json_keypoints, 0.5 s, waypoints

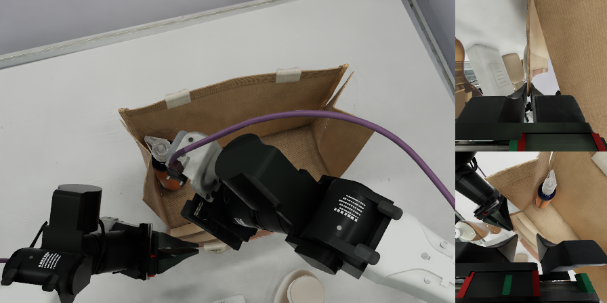R 298 -9 205, 42 55 -73, 77 -63 -3, 46. L 263 48 132, 0 -73 -68, 91 -28 31, 3. Camera 163 4 818, 33 -8 -94, -25 -97 -1
{"right": {"points": [248.5, -74.6, 291.8, 272.8, 12.0, 205.7, 324.0, -29.7, 203.6]}, "left": {"points": [262.5, 136.4, 213.4, 273.6, 44.9, 135.6, 252.4, 51.5, 128.3]}}

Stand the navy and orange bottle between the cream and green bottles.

{"right": {"points": [346.2, -42.0, 280.9, 394.8, 38.7, 199.8, 435.1, -12.1, 199.3]}, "left": {"points": [267.2, 136.9, 196.0, 278.5, 52.8, 110.5, 259.4, 58.2, 105.1]}}
